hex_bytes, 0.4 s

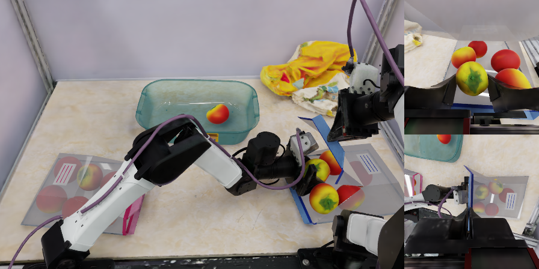R 291 530 548, -31 75 58, 95 25 18, 5. L 303 709 590, 97 11 21, 21 -1 -98, 73. Camera 750, 0 69 72, 100 0 0

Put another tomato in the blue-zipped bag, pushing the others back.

8037F37FF800800800FFF7E47FE80A8277F07FB000
